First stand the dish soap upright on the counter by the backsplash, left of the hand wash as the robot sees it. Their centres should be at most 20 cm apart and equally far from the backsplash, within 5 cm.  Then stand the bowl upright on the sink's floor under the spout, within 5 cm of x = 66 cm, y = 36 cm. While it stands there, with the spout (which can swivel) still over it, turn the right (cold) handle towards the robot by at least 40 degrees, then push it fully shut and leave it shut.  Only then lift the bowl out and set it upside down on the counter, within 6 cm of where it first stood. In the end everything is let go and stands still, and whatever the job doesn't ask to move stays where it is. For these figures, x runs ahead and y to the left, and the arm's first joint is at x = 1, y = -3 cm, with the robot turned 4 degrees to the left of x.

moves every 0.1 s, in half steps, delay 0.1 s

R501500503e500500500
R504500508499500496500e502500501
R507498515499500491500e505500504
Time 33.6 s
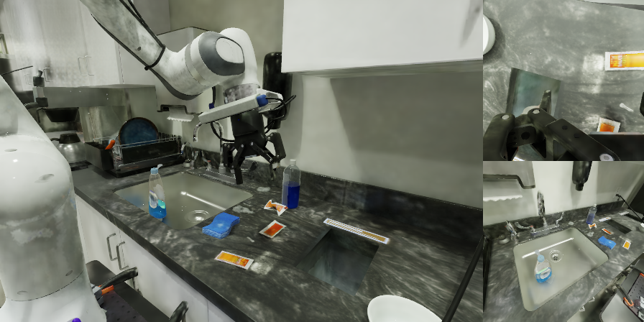C516 R509553376515595472415527546089e410448325

R514496528498500487500e508498507
R520494541498500480500e511498510
R524494555498502474500e516498516
R526492568498502470500e519498519
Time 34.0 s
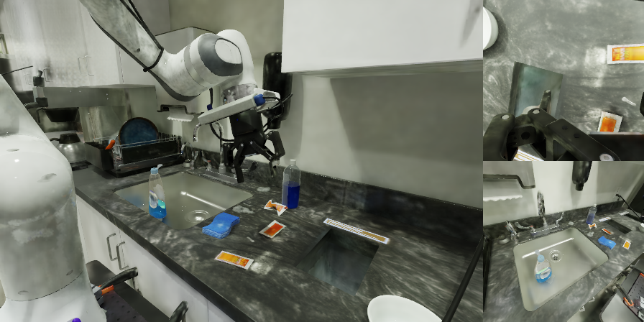C516 R510553379520594472417531546089e411448326

R527490583499500466500e522496522
R526486598502498463500e525496527
R523484613507498460500e526498530
R516484626512496460500e526498534
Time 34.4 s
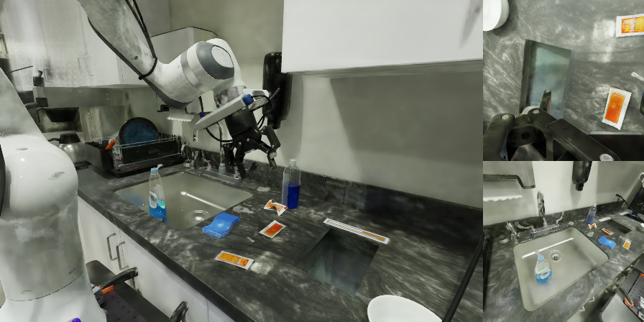C516 R513552391535590473423544546089e413447328

R507484640516494459500e525498538
R495484652522490459500e524498540
R480486664526488460500e523500544
R464488674531486464500e522500546
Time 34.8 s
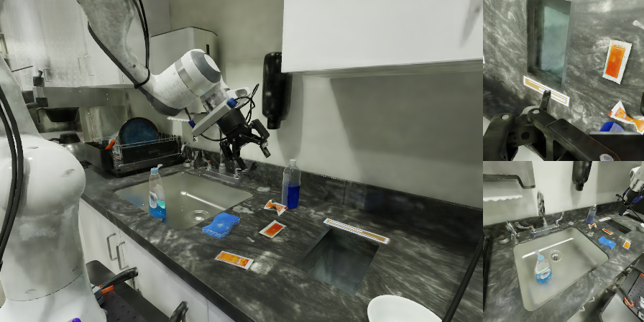C516 R512550411553583482431555547089e416447332

R445490682536484470500e521502549
R426494686539480473500e519502551
R407498686541478478500e516504552
R388504681543476485500e514504553
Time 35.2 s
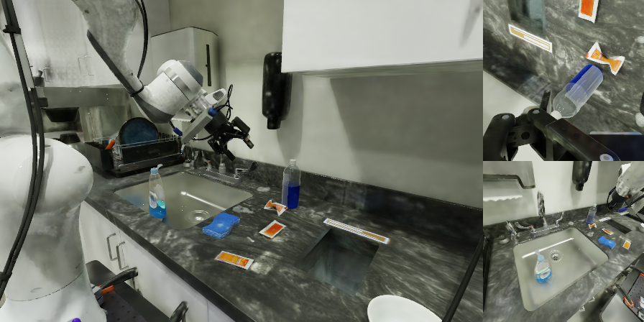C516 R501549437566575503435556550089e418447338

R369508675545474492500e510506552
R353512665545472498500e505506553
R338516652543470504500e503506552
R327522637541468510500e502508551
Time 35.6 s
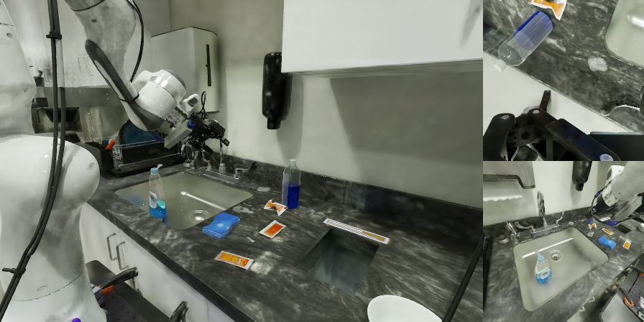C516 R480551462567569529429547552089e418448344

R317526622537468515500e498508550
R312528605534470518500e496508549
R312530588529470520500e495510547
R315530572526470524500e493510546
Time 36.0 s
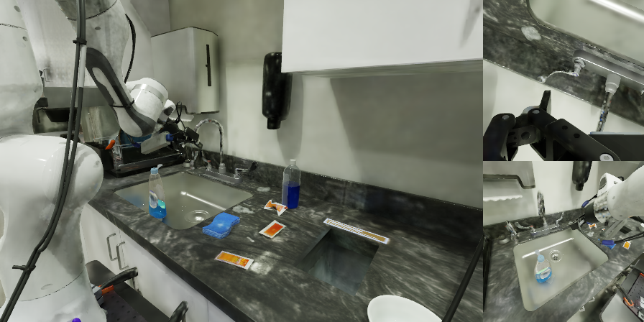C516 R451555478555566551418532547089e418449350

R320532557521472526500e492510544
R331532544518474527500e491510539
R342532531514476526500e490510537
R355530523511478525500e490510535
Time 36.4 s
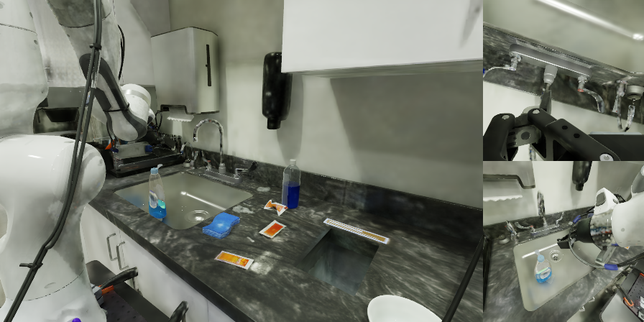C516 R423560484538566565409517537089e416450355

R370526515507480522500e490510530
R389522511506482519500e491508527
R409518507505486516500e492508523
R432514507502488513500e494506519
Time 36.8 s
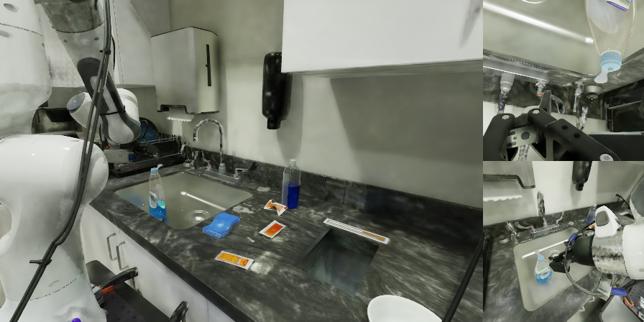C516 R404565485525567570404505528089e414451358

R457508509501492509500e497504516
R477502511502494507500e498504512
R490498511502496505500
R494496511
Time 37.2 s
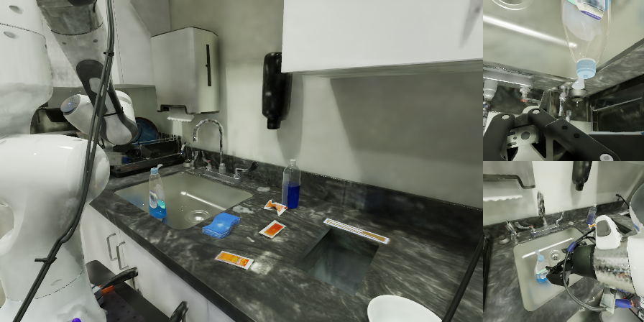C516 R397567484520567571403501526089e413451359

R496496511
R494496511
R497498509
R497500508
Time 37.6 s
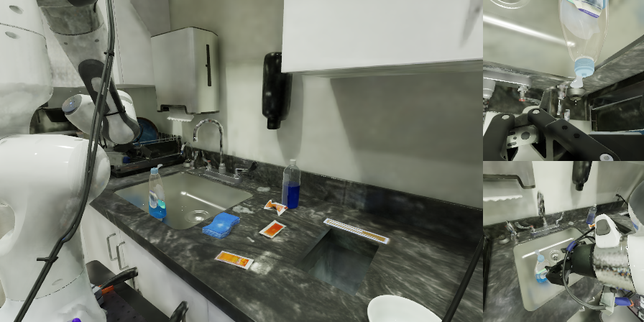C516 R397566485519567572403500525089e413451360

R499500504
hold
hold
hold
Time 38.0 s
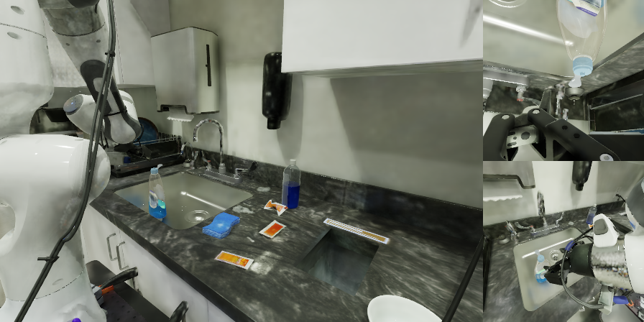C516 R397566486518567572403500524089e414451361

hold
R506518515500500500480
R508536532500500500480
R514556551500500500483
R517568563498500499493
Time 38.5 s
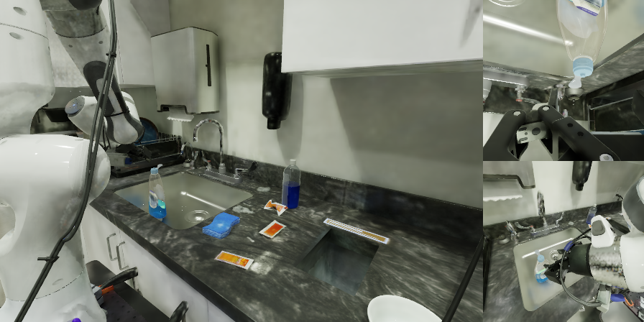C516 R397568487517567572403500524072e414452363

R513560555
R512552553
R511544548
R510528539
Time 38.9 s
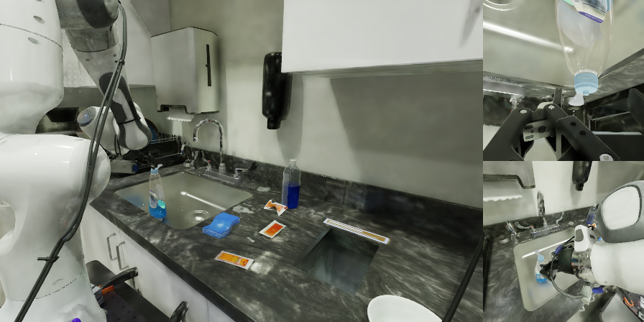C516 R399577494517568571403500523069e414457373

R513524536
R514520534
R515518530
R513512523
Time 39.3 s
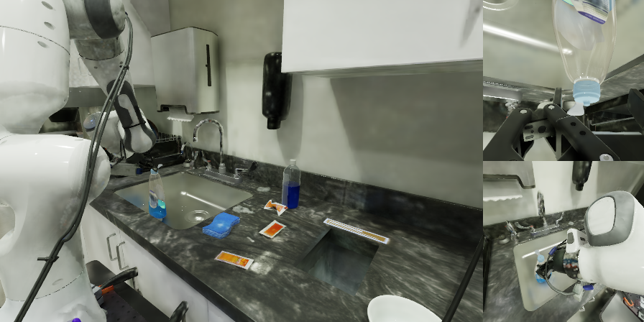C516 R399581498516568571403500523069e414460379

R512510521
R510510520
R510510520
R512510521
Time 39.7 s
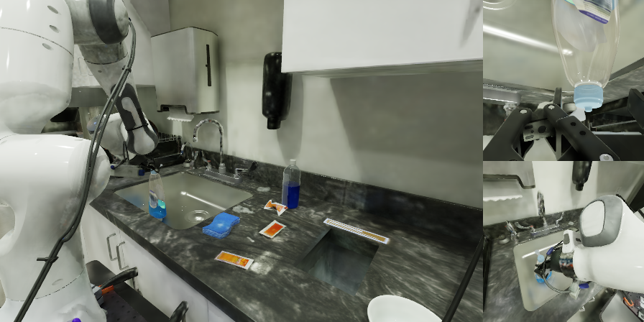C516 R400583501516568571403500523069e415462381

R512512521
R513508517
R511504512
R509500510
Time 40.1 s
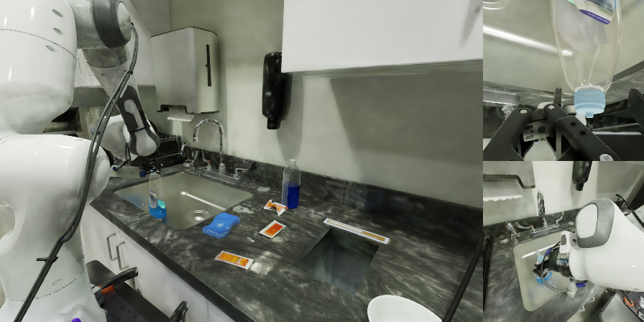C516 R400585503516568571403500523069e415463383

R508496507503504499460
R509496505503504499460
R509496505503504499460
R508498503503504499460
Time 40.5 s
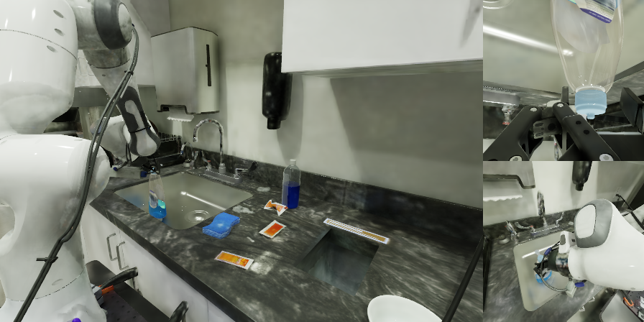C516 R401585503517568572403500523051e415464384

R504498501503502499460
R500498500500502500465
R498500499500500500469
R498500499500500500470
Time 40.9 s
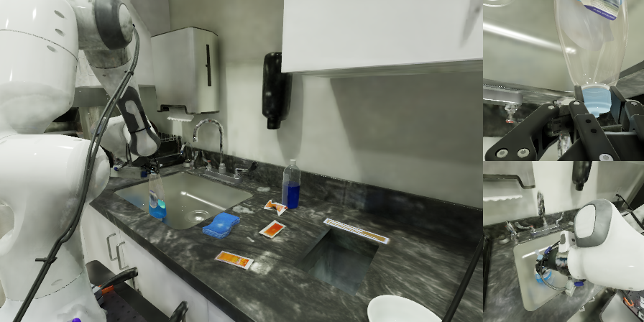C516 R401585504518567572403500524031e415464384

R499500497500500500470
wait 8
R500472500
R500444500500502500490
R500396500500506500490
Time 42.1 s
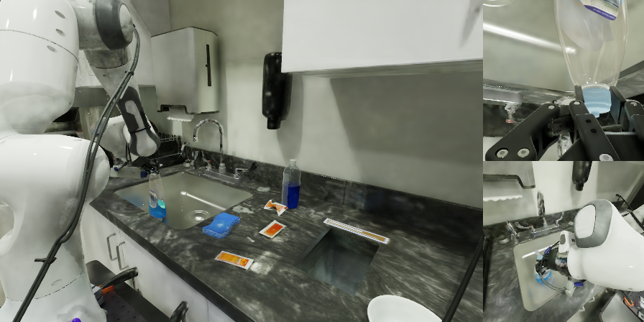C516 R401585504518567572403500525031e415463383

R500352500501506498490
R500322494501506498490
R502358488
R501358484503502499490
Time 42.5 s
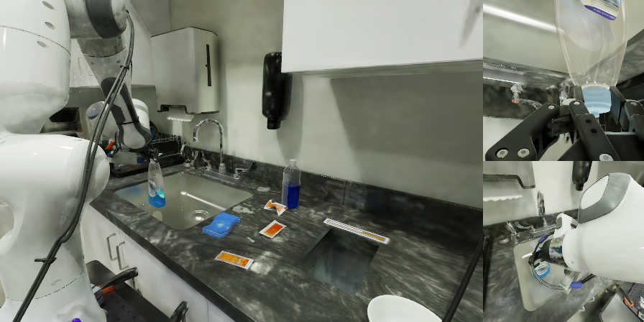C516 R401569506522567571404500529031e415459377

R502360482500504500490
R501344485500506500490
R511328485500508500490
R522322478501510498490
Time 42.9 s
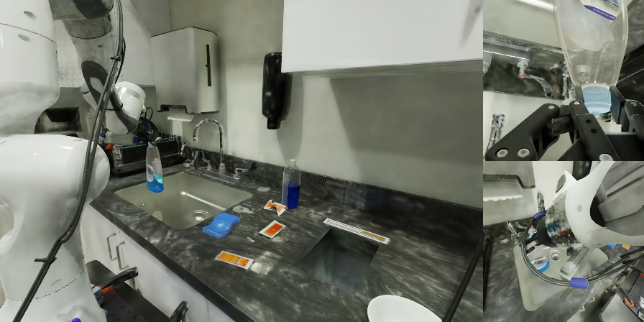C516 R401551506523568570405499532031e415454366

R547356467501512496490
R565390459501514496490
R577420452501516498490
R563448462498512499490
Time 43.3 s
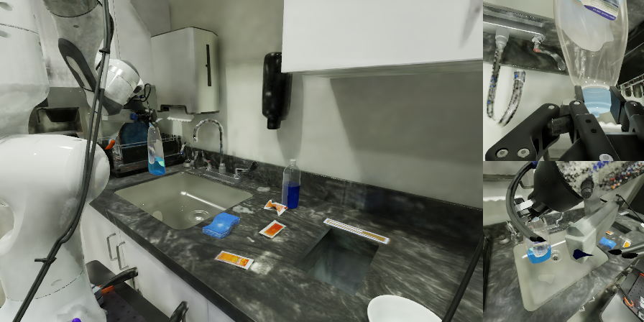C516 R407531503528567569408500538031e414450355

R572462463500512500490
R578470463500512500490
R590474459500514500490
R573474466502512501490
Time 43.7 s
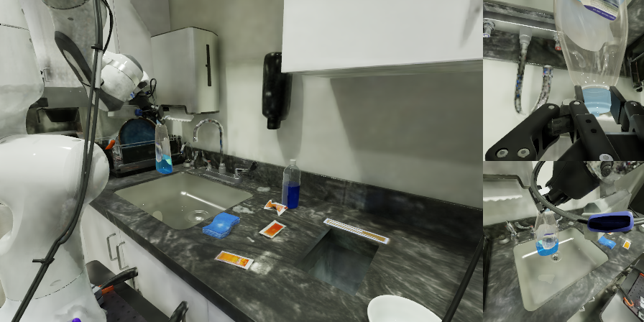C516 R417529499533567566410501544031e415448349

R575472464502512501490
R575470464502512501490
R588470460502514501490
R572472468502512501490
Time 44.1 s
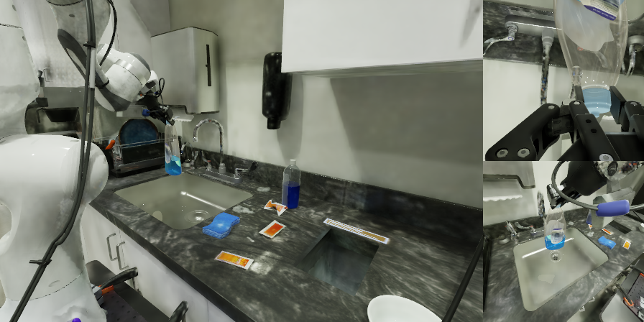C516 R428529494538567563414501550031e415448345

R575472466502512501490
R577472465502512501490
R587472462502514501490
R570472467502512501490
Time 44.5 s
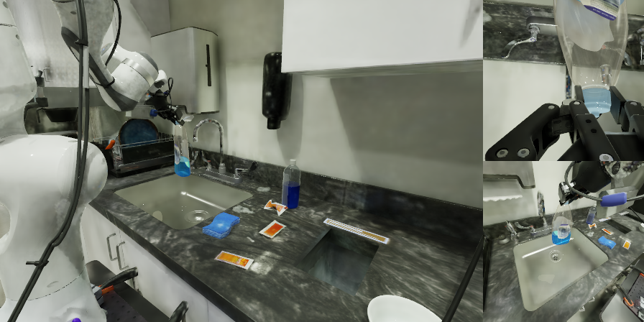C516 R439529490542568560417501556031e416448342

R573472466503512499490
R575472464503512499490
R587472462503514499490
R572470469504510499490
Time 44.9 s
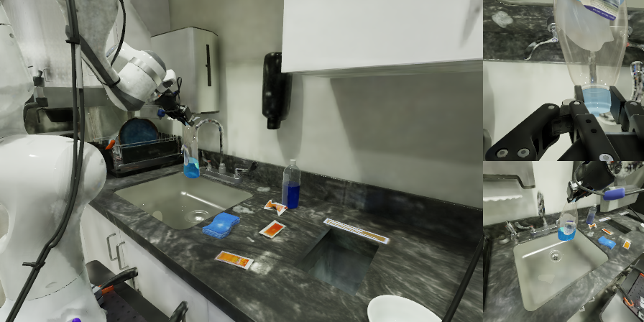C516 R450529485546568557422501562031e417447340

R574470468503510499490
R577470467503510499490
R588470464503512499490
R572470469503510497490
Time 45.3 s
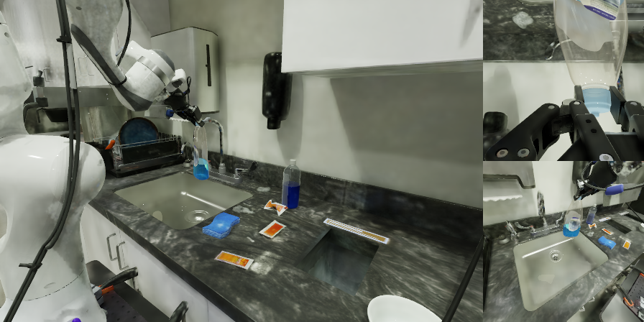C516 R461529481550568553426501568031e418447338

R575472471503510497490
R577472471503512497490
R591472470503514497490
R574472475503512497490
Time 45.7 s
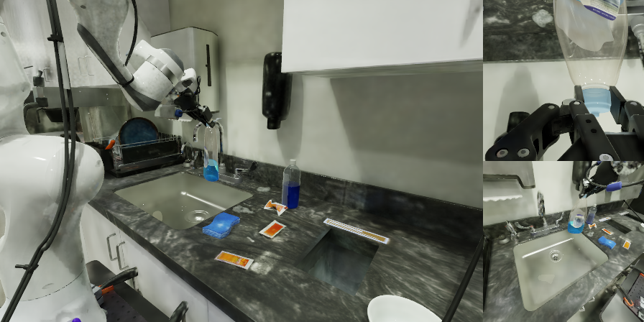C516 R472529476553569550431501573031e418447337

R579472478503514497490
R584474484503516497490
R596474486503520497490
R580472495505516498490
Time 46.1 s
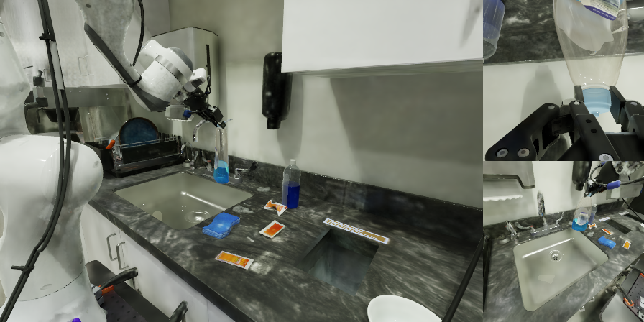C516 R483529471557569545437501578031e419447337

R585476506505520498490
R592480514505524498490
R606482519504530495490
R587480523504522495490
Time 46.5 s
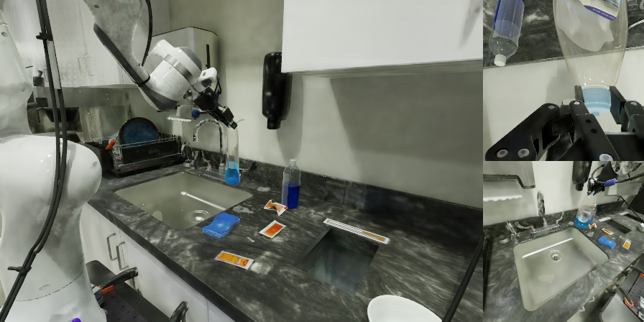C516 R494529468561569539446501584031e421448340

R589484530504522495490
R595486532505522498490
R603488533505524498490
R611494534505520498490
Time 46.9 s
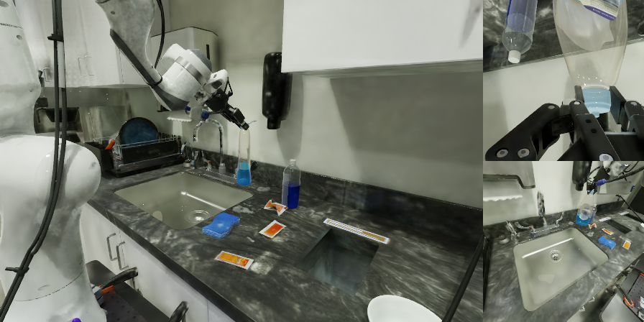C516 R505531469566568531456501590031e424449347

R611500534503516497490
R595500532503512497490
R581504534504506499490
R569504534504502499490
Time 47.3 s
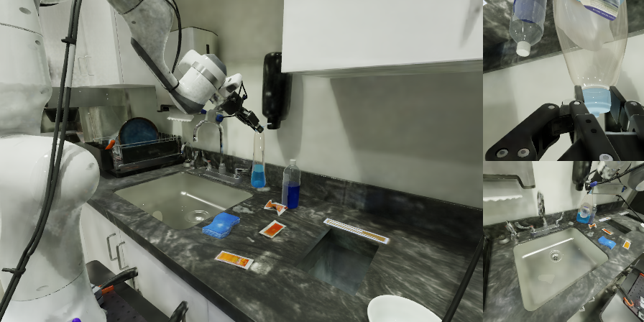C516 R519534470569568525463503593031e428451355

R561502533506500500490
R553500531506500500490
R541500529506498500490
R529500527507498498490
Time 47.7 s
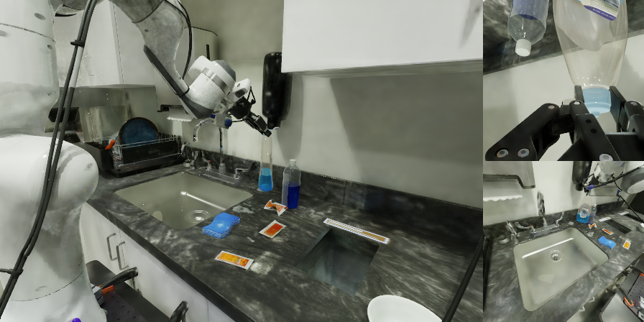C516 R525538472569568524465503594031e431453360

R521498524507498498490
R519496524507498498490
R520494522507498498490
R520492522508496496490
